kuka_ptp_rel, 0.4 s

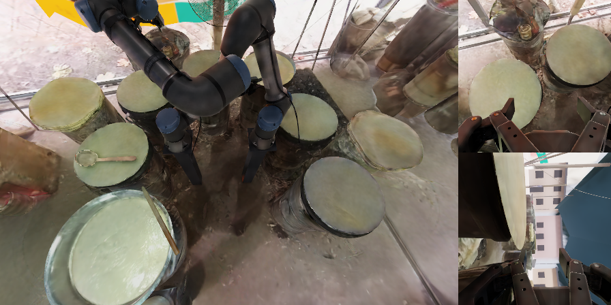R joints -33 -119 -132 -107 31 89, 410 -283 53, 44 -90 -1, -1 -1 100, 49. L joints -45 -53 -112 -84 70 40, 373 307 400, 47 0 -88, 0 -100 0, 88. Camera -513 -4 868, 44 -4 -90, -5 -100 2

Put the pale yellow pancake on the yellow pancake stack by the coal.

R: PTP_REL {A1 -0.07, A2 -0.92, A3 0.16, A4 0.65, A5 -0.08, A6 -0.15}
R: GRIP(48.3)
